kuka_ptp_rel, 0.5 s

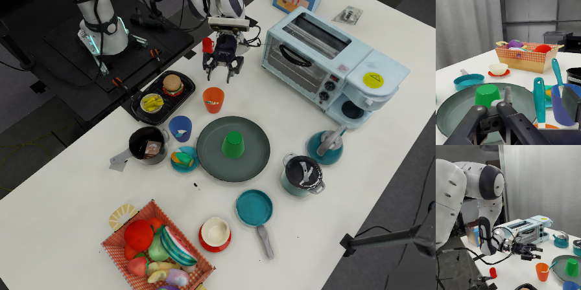R joints 15 35 22 -124 -90 79 -18, 530 66 160, 50 -87 -5, -87 -50 -5, 60. Camera 926 -401 880, -29 35 -89, 76 66 1

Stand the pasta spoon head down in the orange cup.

PTP_REL {A1 -0.32, A2 0.17, A3 0.37, A4 0.13, A5 0.03, A6 -0.30, A7 -0.01}
GRIP(59.8)
